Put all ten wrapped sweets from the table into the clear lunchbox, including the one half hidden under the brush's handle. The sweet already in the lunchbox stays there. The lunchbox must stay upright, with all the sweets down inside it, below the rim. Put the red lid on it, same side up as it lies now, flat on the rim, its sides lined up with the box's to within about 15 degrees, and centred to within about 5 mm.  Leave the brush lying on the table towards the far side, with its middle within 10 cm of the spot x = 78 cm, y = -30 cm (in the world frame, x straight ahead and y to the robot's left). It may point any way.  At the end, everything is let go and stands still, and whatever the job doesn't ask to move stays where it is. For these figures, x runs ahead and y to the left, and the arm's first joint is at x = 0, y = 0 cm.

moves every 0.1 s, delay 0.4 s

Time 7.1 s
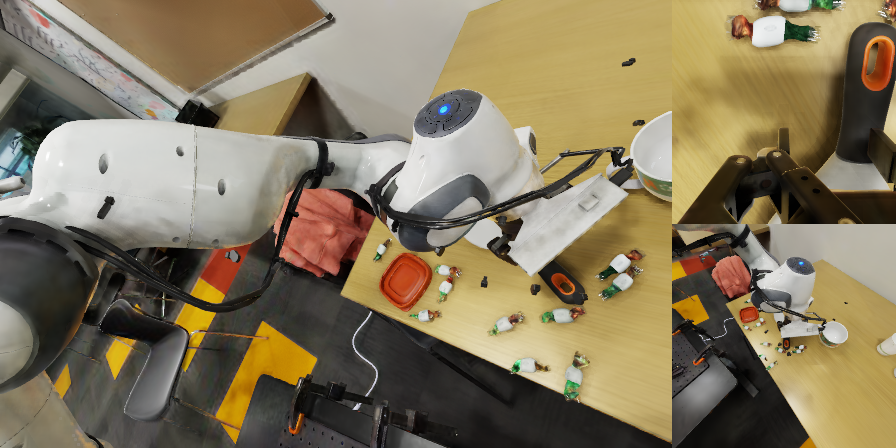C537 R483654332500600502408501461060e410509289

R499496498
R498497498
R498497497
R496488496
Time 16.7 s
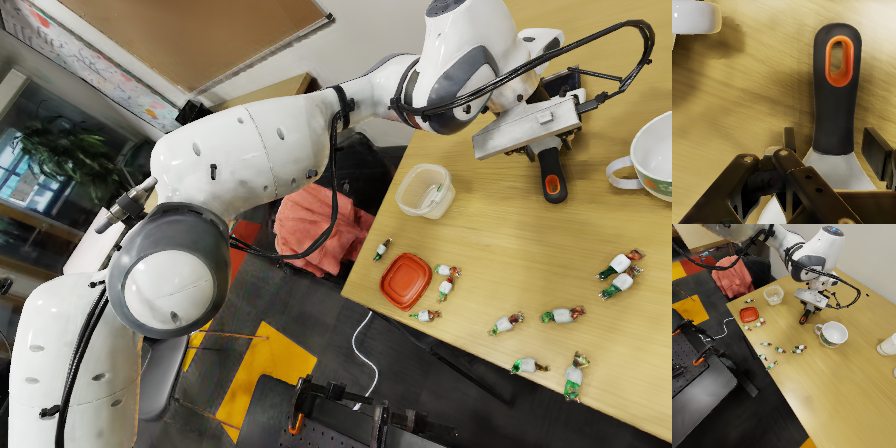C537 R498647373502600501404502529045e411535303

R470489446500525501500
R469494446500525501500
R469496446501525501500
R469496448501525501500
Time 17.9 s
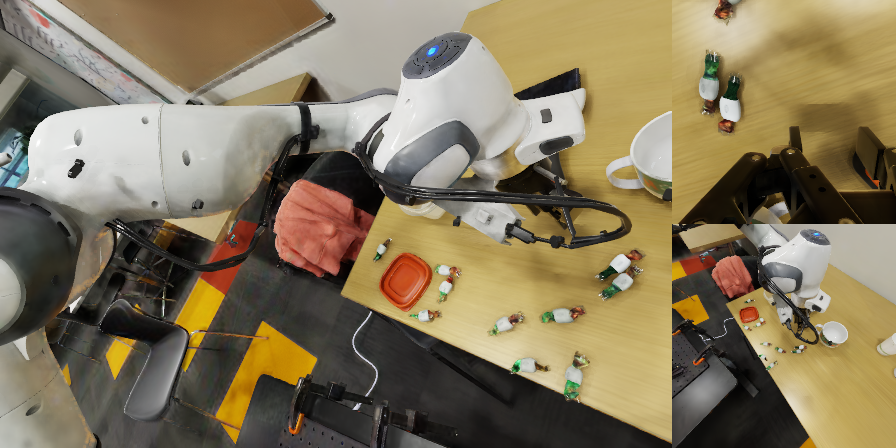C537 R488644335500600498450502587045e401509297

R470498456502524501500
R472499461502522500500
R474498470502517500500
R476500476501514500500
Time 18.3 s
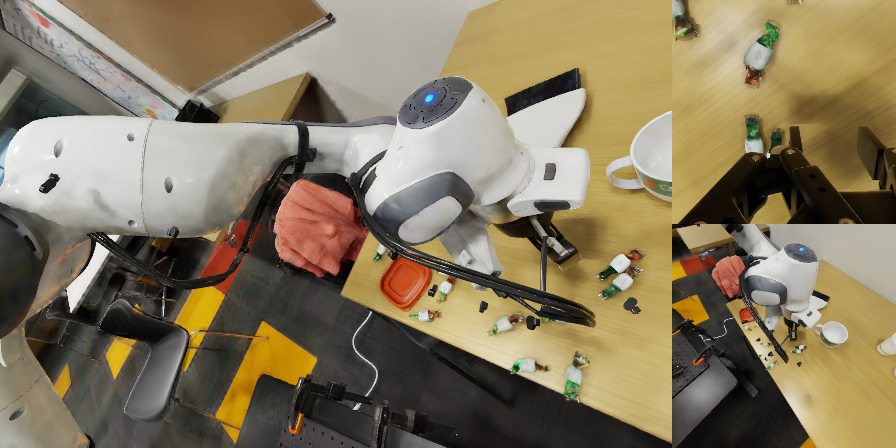C537 R484646323500600498471502596045e399505295

R479501482501512500500
R481501486502510500500
R483501488502508500500
R485500491502506500500
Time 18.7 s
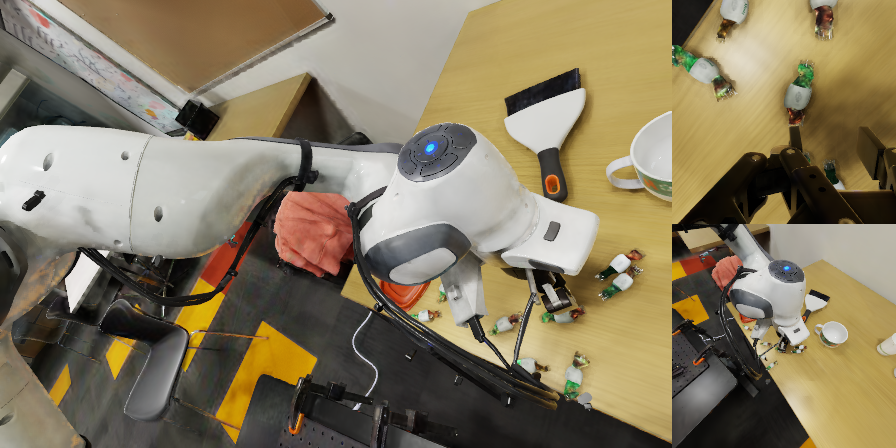C537 R480649311500600498494502600045e399502293

R486501494501505500500
R488502497501505500500
R489504498501505500500
R490506499501505500500
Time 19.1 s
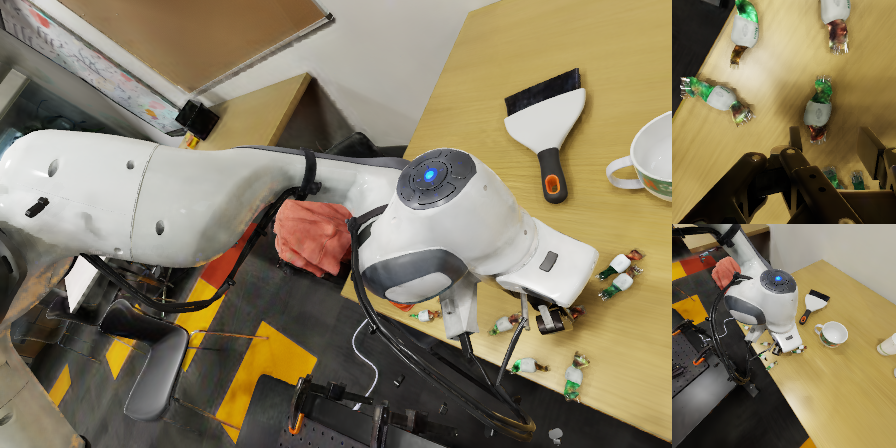C537 R478651307500600499504501600045e399502293

R490505500501503500500
R490503500
R491501501
R492499501
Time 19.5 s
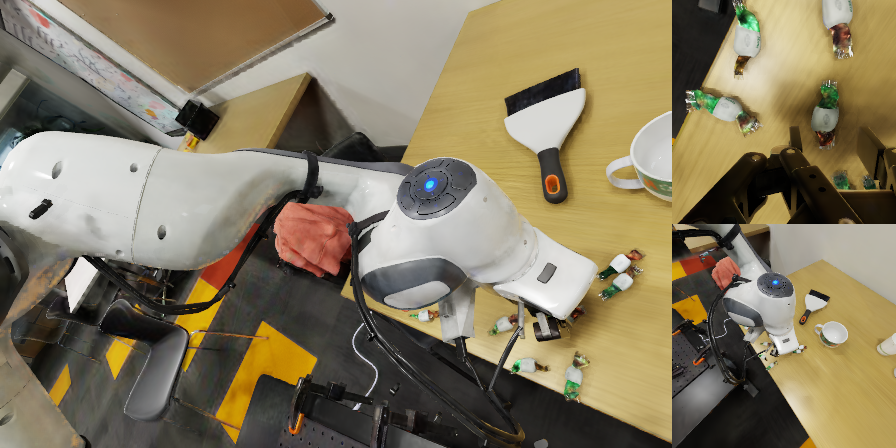C537 R477652306500600499510501599045e399503293

R492499501
R492498502
R492498501
R493497500
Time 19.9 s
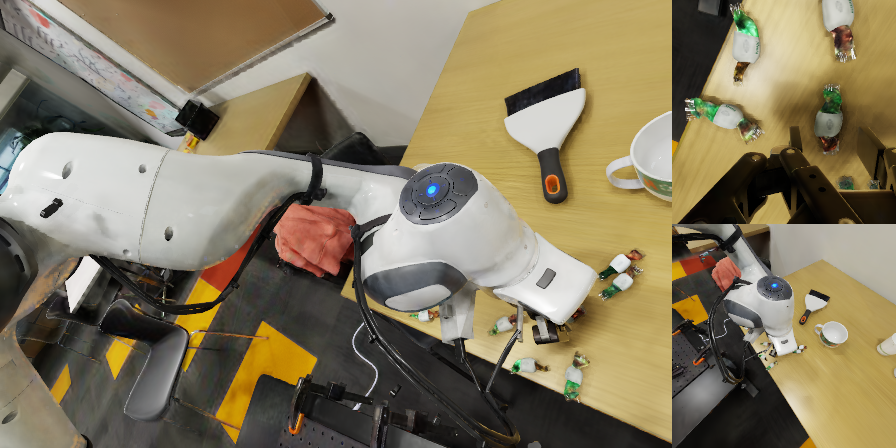C537 R477653306500600498512502599045e399503293

R495496500
R497495500
R499495500
R499496500
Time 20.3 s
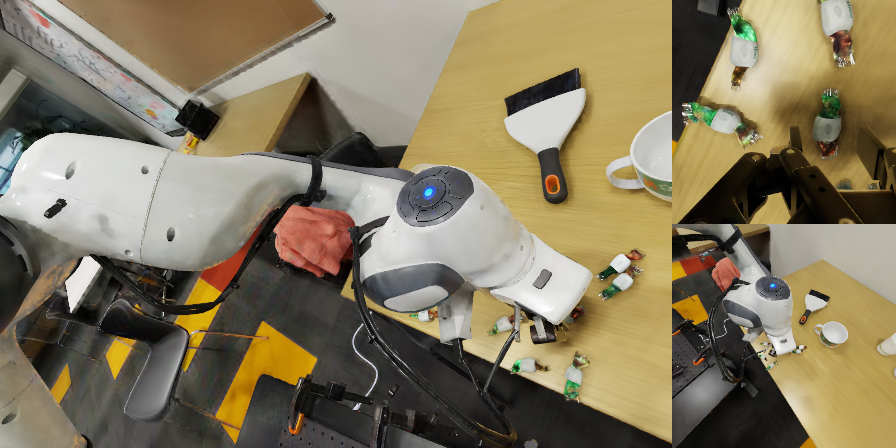C537 R475654306500600498511502599045e399503293

hold
hold
R500502500
R500502499
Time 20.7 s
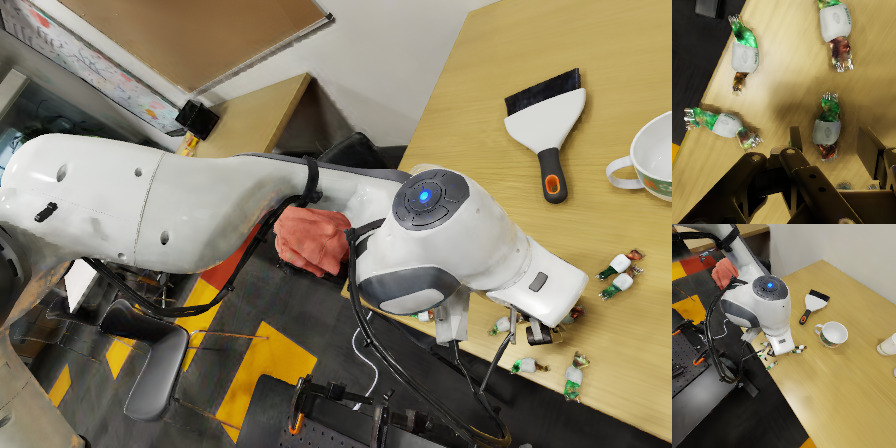C537 R475653306500600500512500599045e399502292

R501502499
R501502499
R501502499
R501502499
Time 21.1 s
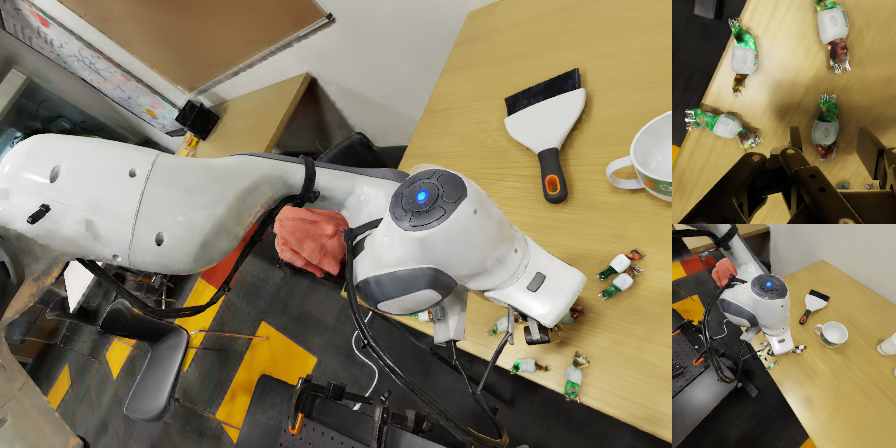C537 R474652306500600500512500599045e399501292

R501502499
R501502499
R506511501
R512521503500498500500
R512526504
R512528504
R510524504
R508520505
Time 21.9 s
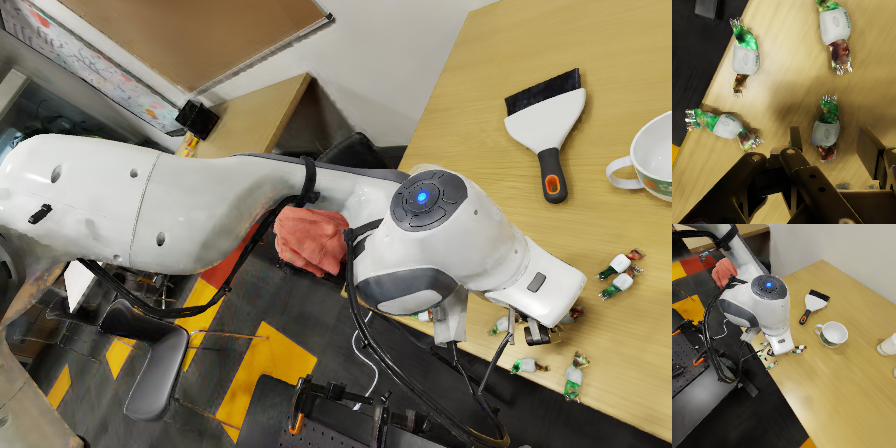C537 R474653306500600500511500599045e399502292

R507514506501501499460
R506511506501501499460
R506508506501501498460
R500500500500500500466
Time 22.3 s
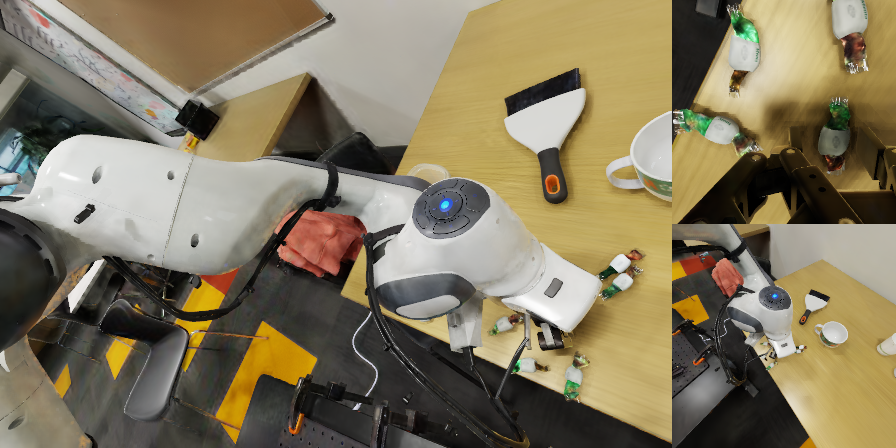C537 R476660306499600499509501600045e403506293

R500500500500500500475
R499495500500500500480
R499495500500500500480
R498480505500499500480
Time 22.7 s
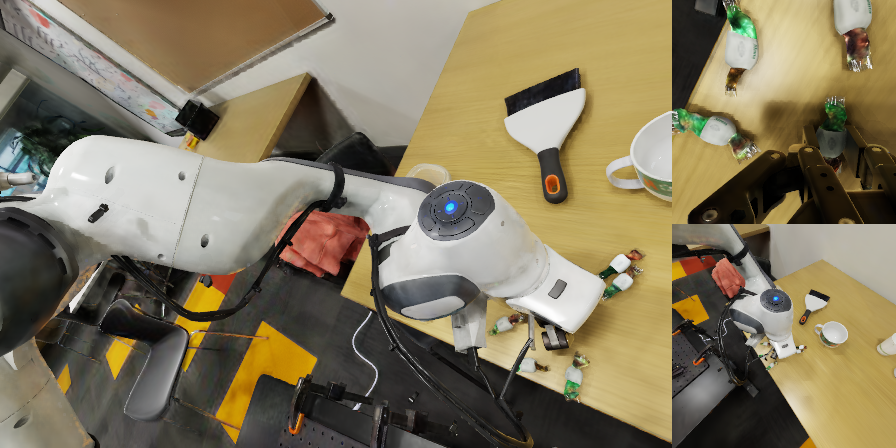C537 R476661306499600499509501600022e404508294

R496464510501499499490
R490457520501496500490
R482456529501494501490
R474462535500493501490
R471470537500492501490
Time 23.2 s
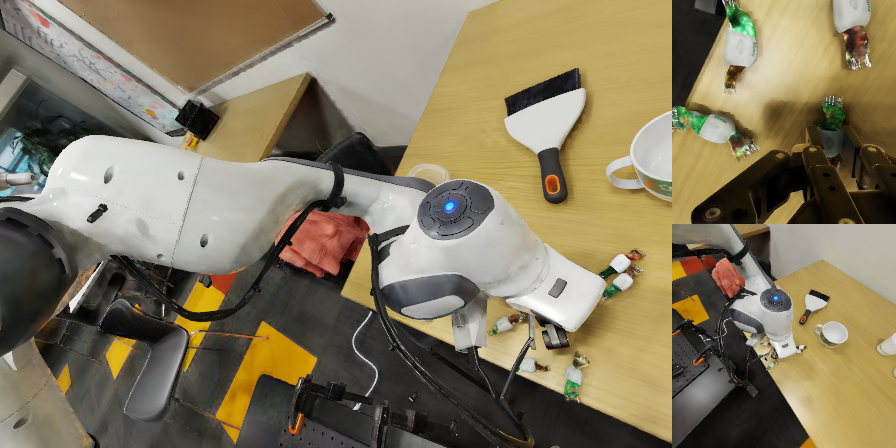C537 R477659306500600499507501600020e402506293

R470477537499492501490
R471481536499492501490
R473483535499492501490
R475483535499492501490
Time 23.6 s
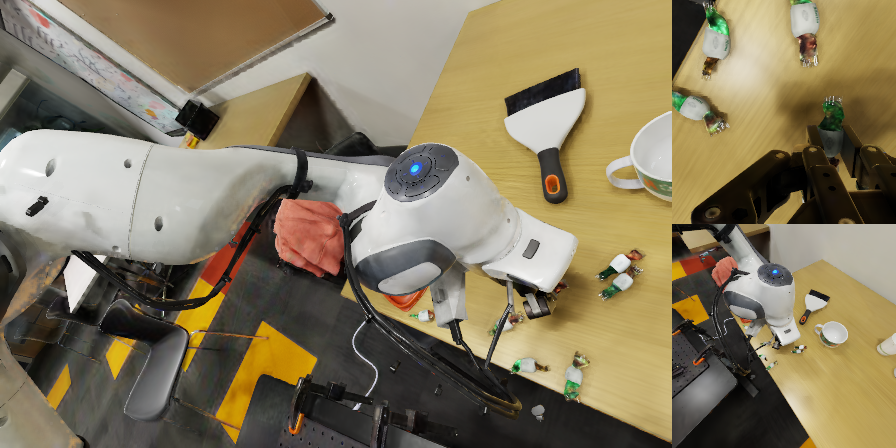C537 R474648317501600501499499600020e397501292

R476483537499492501490
R477483539499492501490
R477483541499492501490
R477483542499492501490
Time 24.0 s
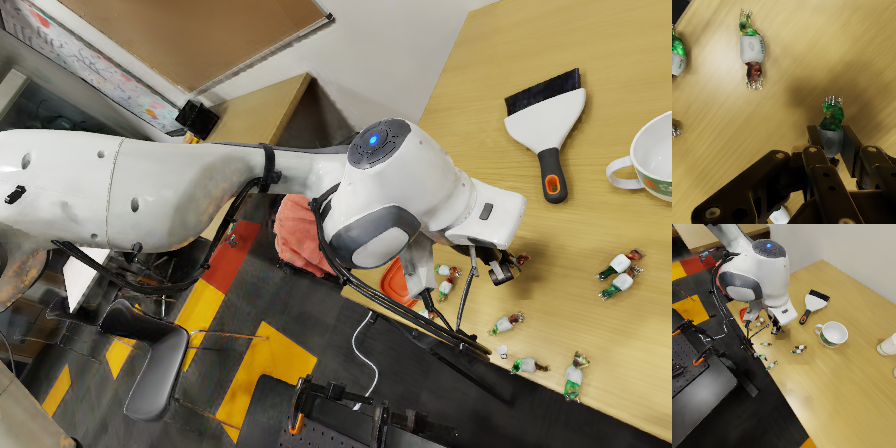C537 R466645329501600501488499599020e391498293

R477484542499492501490
R477484542499492501490
R477485542499492501490
R477485543498491501490
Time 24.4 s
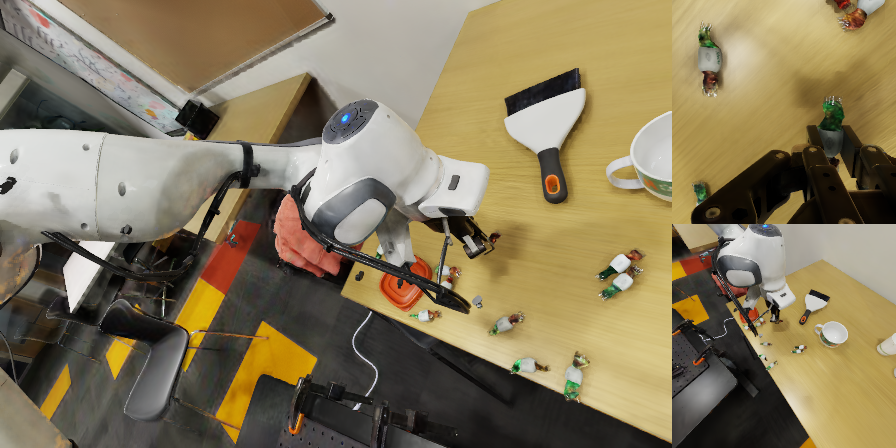C537 R460641341500600501477499597020e387497295

R477486543498491500490
R478486543498492500490
R478488543498492500490
R478489543498492500490
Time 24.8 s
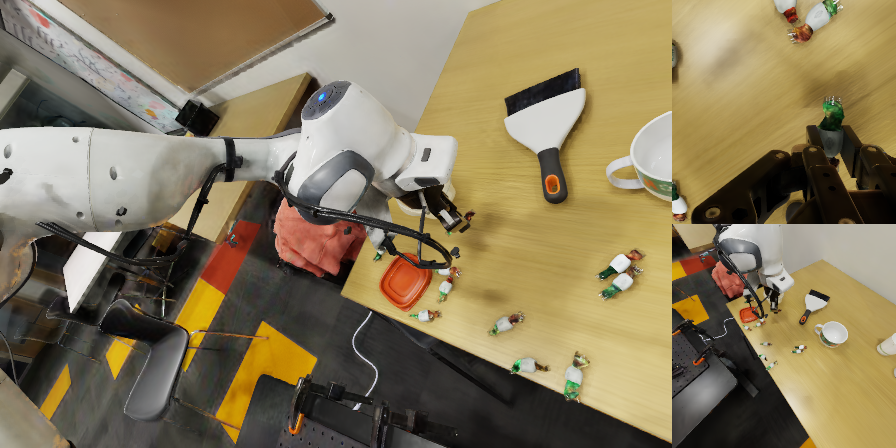C537 R454638353500600501467499594020e383497296

R479491543498492500490
R480493544498492500490
R481495543498492500490
R483497540497492499490
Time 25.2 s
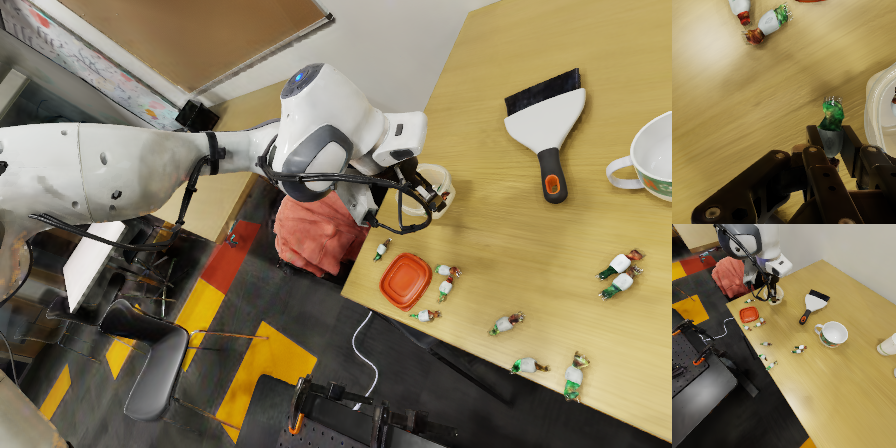C537 R448634364500600502458499591020e381497298

R486499532497494499490
R488501528497495499490
R490503524497496499490
R492504521498497499490
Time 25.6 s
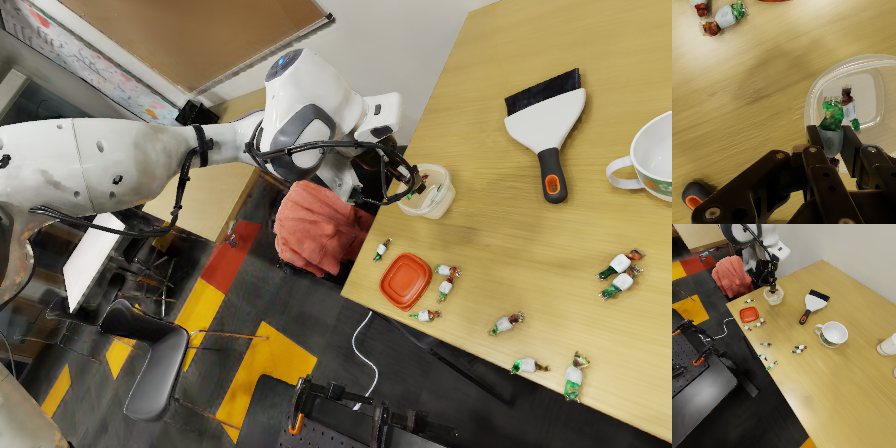C537 R441630377499600502449498586020e379499300

R492504518498498499490
R493504515498498500490
R494503511
R495506509497499500490
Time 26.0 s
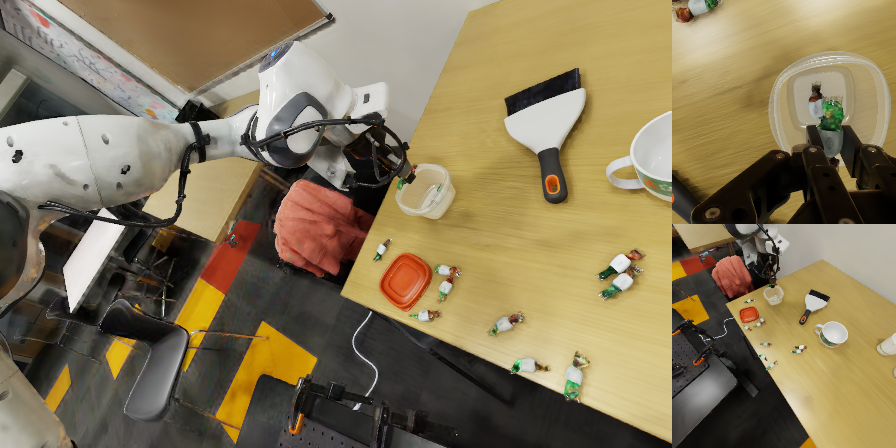C537 R438629384499600502444498583020e378501302

R496508507497498499490
R496511507497498499490
R496512507498498499490
R497509506
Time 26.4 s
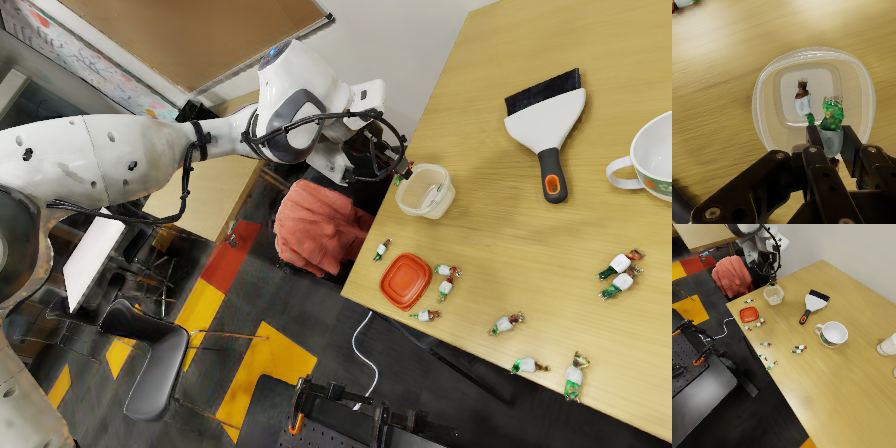C537 R437630387499600502442498582020e378503304

R498506505
R499504505
R499503505
R499503505
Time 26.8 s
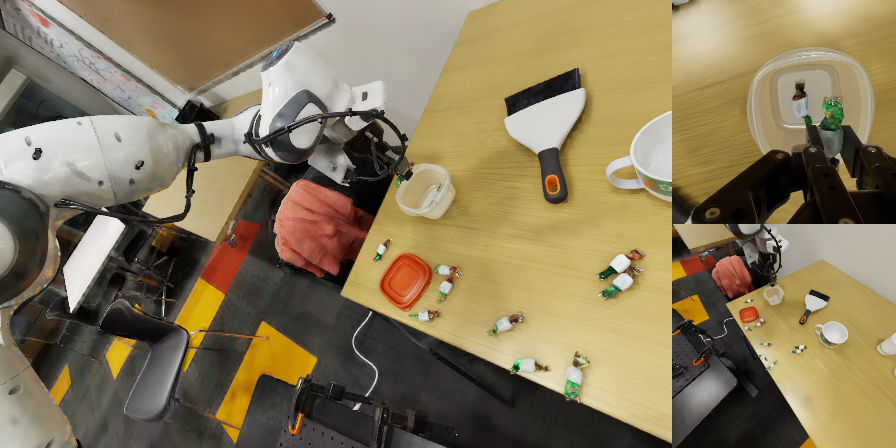C537 R436632388499600501441499581020e378504305

R499503504
R498502503
R499501501
hold
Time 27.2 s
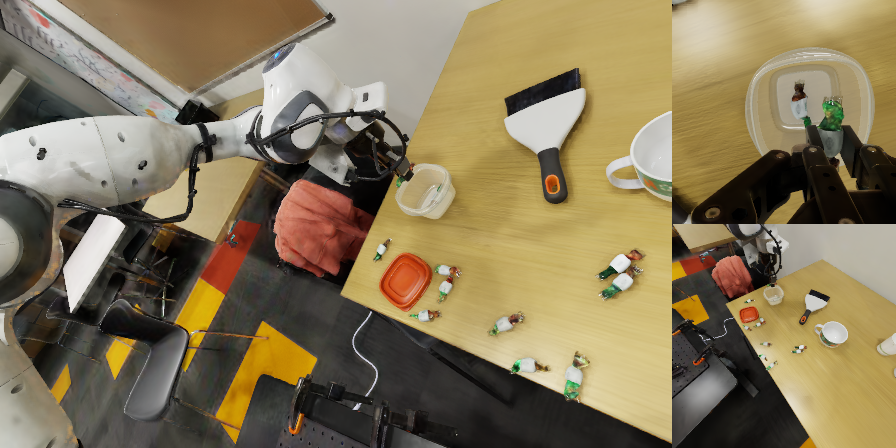C537 R436632389500600501441499580020e378505305

hold
R500499498
R500499498
hold
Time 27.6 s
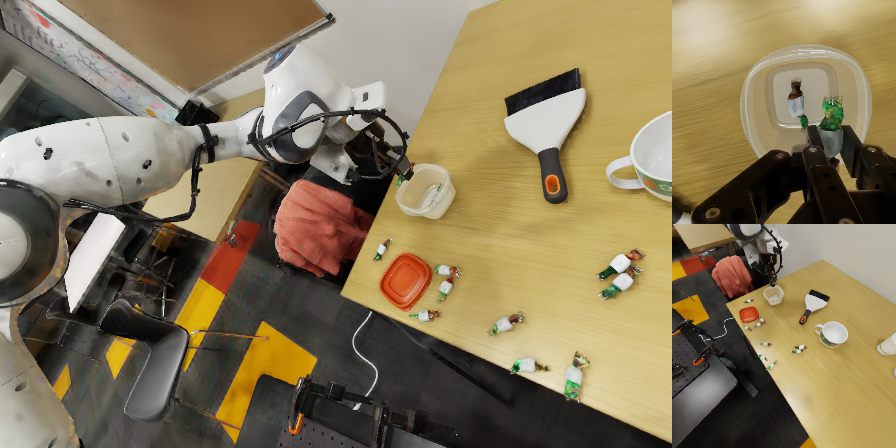C537 R436633390500600501440500580020e378506306

hold
hold
hold
hold
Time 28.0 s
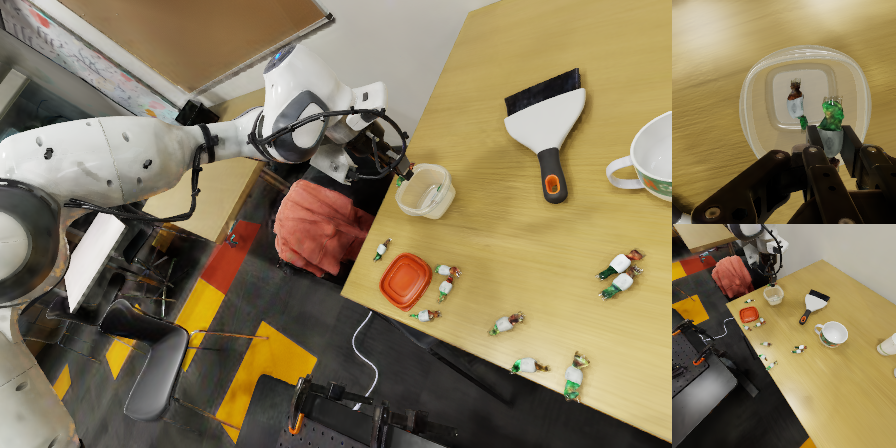C537 R436633390500600500440500580020e378506306

hold
hold
hold
R500511500500494500490
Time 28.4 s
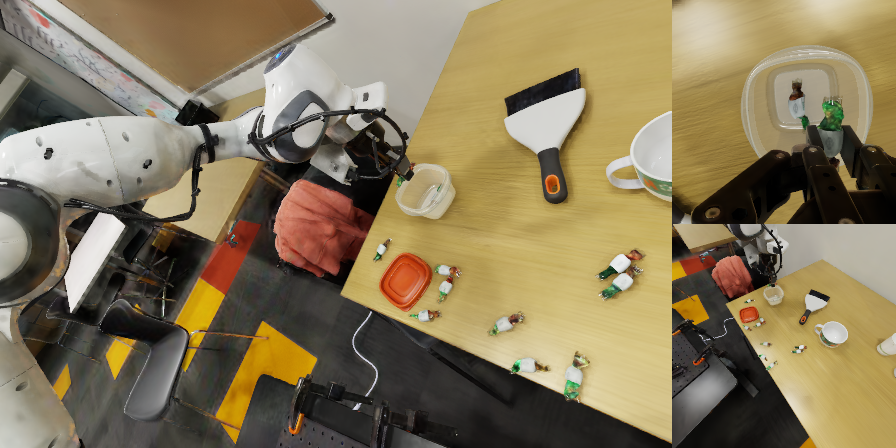C537 R436633389500600500440500580020e378506306

R501522501500489501490
R501522501500489501490
R502528503500492501490
R503528505501495500490
R504527507502497500490
R505523508503497500490
R505520508503498500490
R504518508504498501490
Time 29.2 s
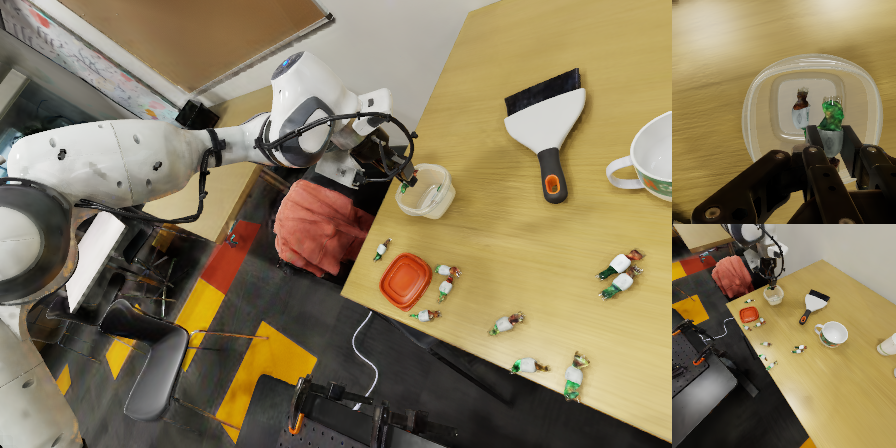C537 R435639388500600497435502576020e378509308

R504516508504498501490
R503516508504498501490
R503516507504498501490
R502516508504498501490
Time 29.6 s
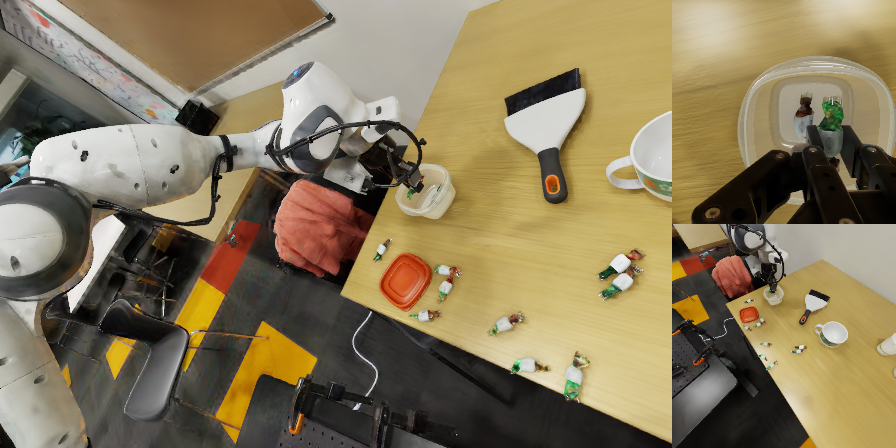C537 R435644388500600496434503575020e379512310

R502514508504498501490
R502511508504499501490
R502508508504499501490
R502506507504499501490
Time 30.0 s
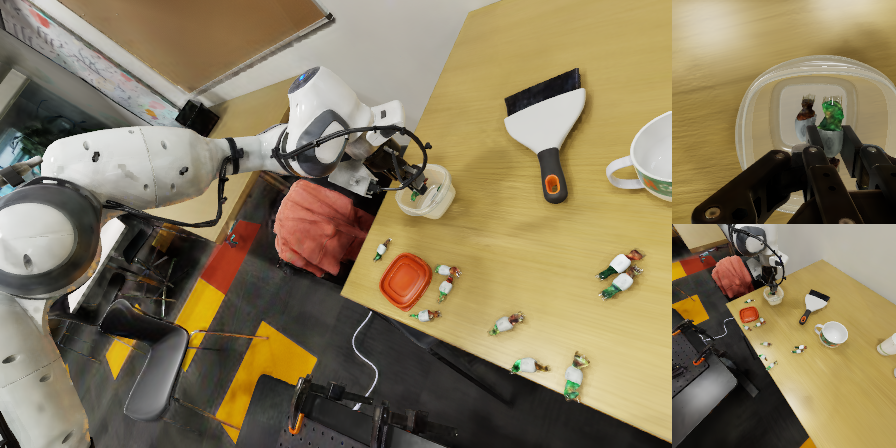C537 R436647388501600496434503575020e379514311

R502505507504499501490
R502505507504499501490
R501505506503499502490
R500504504
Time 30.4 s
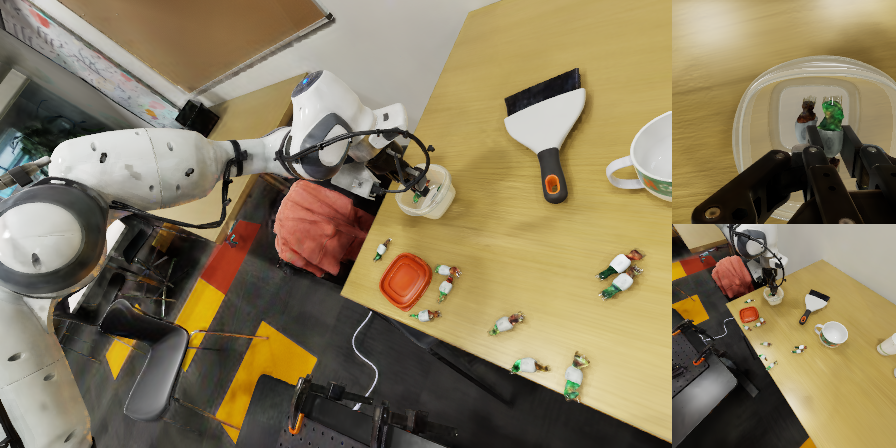C537 R436648388501600496434503575020e380515311

R500503503
R499501502
hold
hold
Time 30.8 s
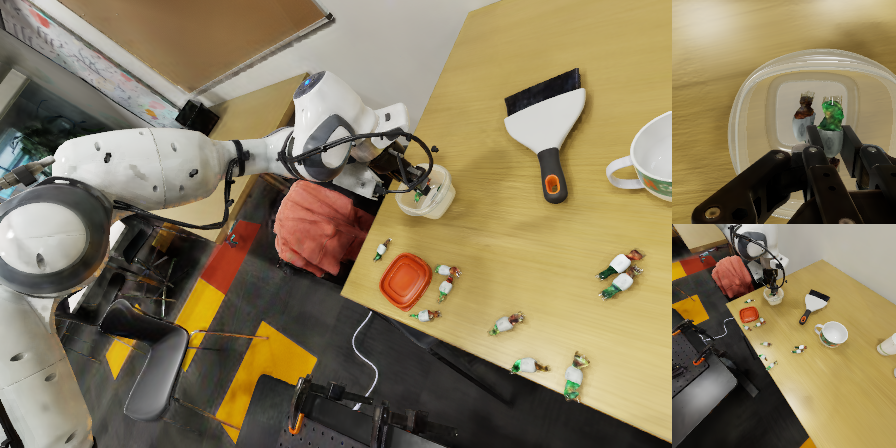C537 R436650389500600499433501574020e381515311

hold
hold
hold
R500499499500500499514
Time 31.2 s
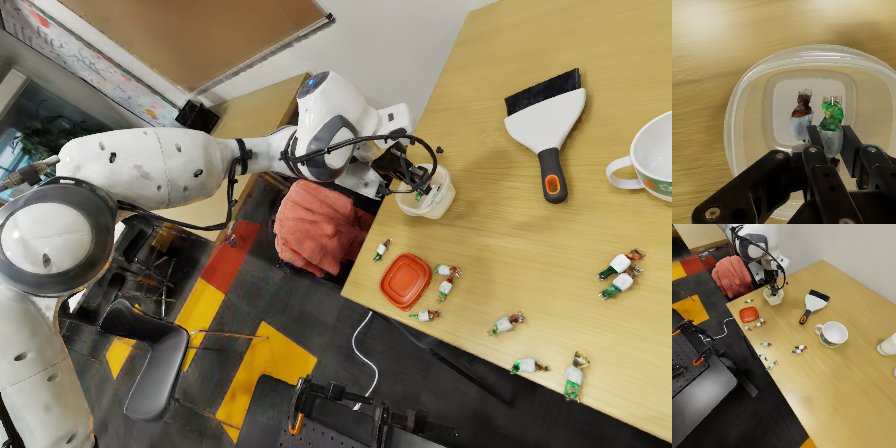C537 R436650390499600500433500574020e381516311

R500498499500500499511
R500485499500500499511
R500473498500500500505
R498460497499500500515
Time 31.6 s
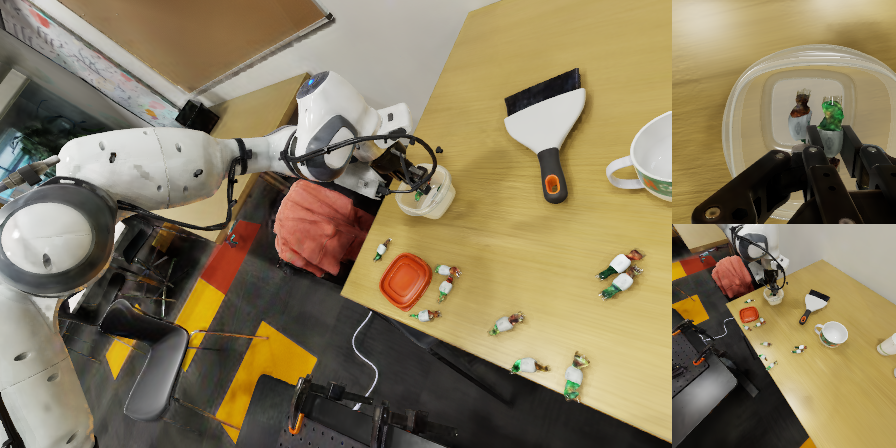C537 R436650390499600500433500574020e381516311

R496451494499501500515
R486450486498501500515
R478453479497501500509
R467468471496501500500
